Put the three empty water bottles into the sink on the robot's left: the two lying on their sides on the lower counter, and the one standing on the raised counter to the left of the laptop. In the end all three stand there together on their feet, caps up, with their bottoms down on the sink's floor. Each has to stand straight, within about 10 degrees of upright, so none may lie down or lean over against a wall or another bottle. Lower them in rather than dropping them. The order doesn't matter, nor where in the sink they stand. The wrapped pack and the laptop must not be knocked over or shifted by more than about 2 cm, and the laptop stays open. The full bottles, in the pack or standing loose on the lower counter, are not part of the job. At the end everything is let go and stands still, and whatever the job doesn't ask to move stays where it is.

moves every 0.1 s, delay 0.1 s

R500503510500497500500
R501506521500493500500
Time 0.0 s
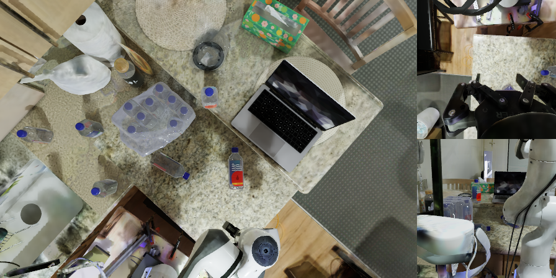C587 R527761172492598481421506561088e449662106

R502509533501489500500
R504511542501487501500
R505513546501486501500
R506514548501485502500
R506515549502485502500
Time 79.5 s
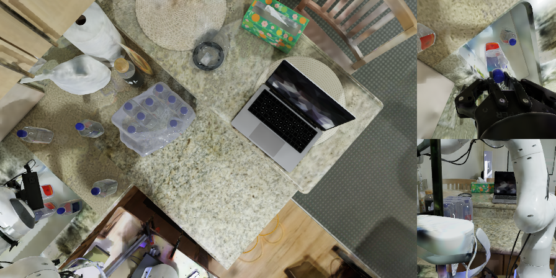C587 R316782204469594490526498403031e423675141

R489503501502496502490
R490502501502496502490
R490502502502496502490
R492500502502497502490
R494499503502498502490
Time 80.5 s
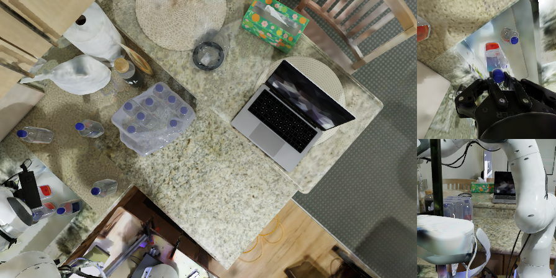C587 R312784203469594488530498405031e421677144

R499497502
R500499501
hold
hold
hold
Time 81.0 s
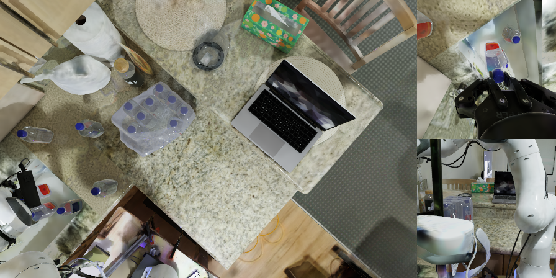C587 R312784204468594489531500405031e421677144

hold
hold
R501501499
R501501498
hold
hold
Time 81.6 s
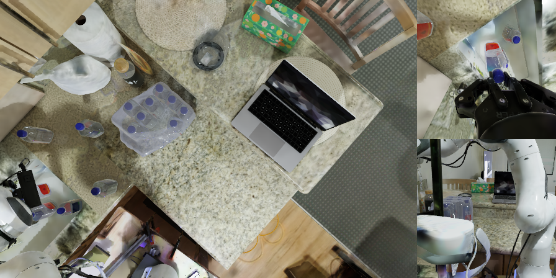C587 R312784204468594489531500405031e421677144

hold
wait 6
R501512500
R501526499
R500539499
R499547500
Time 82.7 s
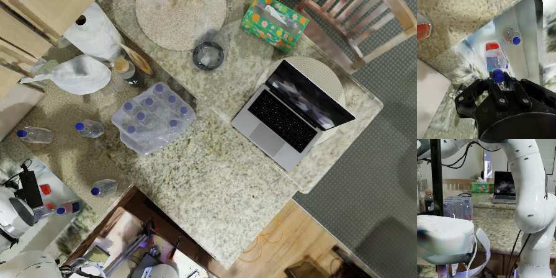C587 R313787203468594490531500405031e421678145

R498552502
R497553503500500500490
R497553504
R497552504
R497552504
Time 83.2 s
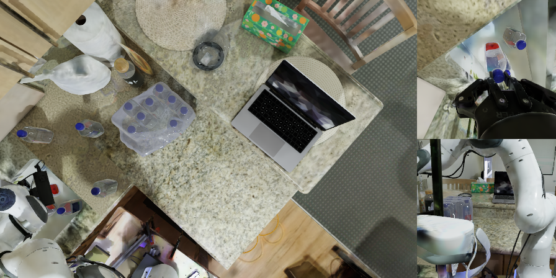C587 R313804202466594489529499404031e418683151

R496552504
R496539504
R496537504
R496533505
R496532505
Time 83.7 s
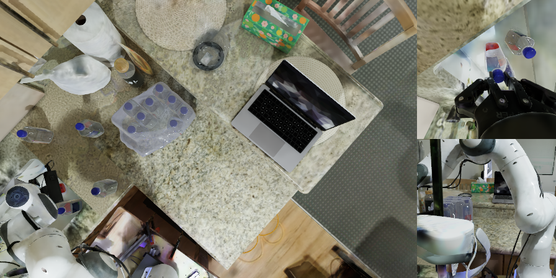C587 R313818202466593488529499404031e415690157

R495526505
R495525506
R494523506
R494522507
R494521507
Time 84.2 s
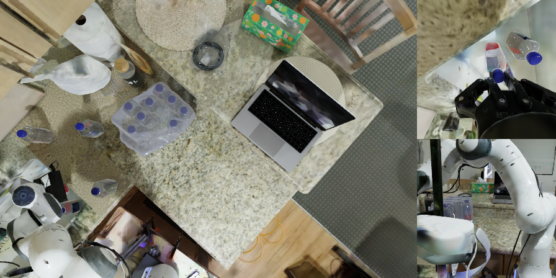C587 R314825201466593489529499404031e413694160

R494520507
R494520506
R494519506
R495519506
R495516506
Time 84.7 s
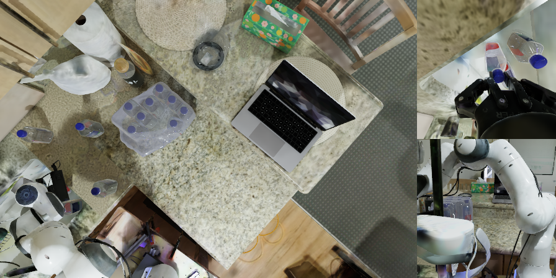C587 R314829201466593488529499404031e412696161

R495513506502498499490
R495511506502498499490
R495510506502498499490
R495510505
R496510505
